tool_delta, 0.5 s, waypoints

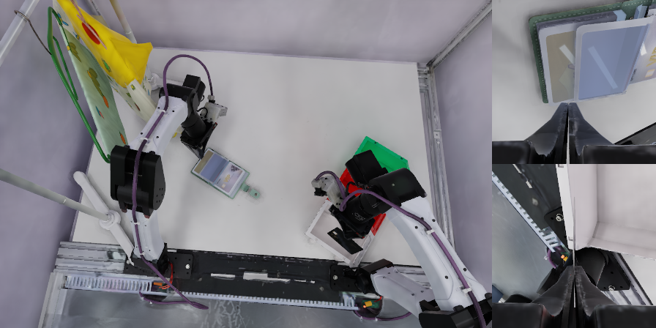R 258 804 52, -30 93 -23, 60 37 71, 0. L -138 907 303, 25 95 -17, 81 -30 -50, 0. Camera 966, 0 96 28, 100 0 0

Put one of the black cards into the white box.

R504528556499501499499 L500500500
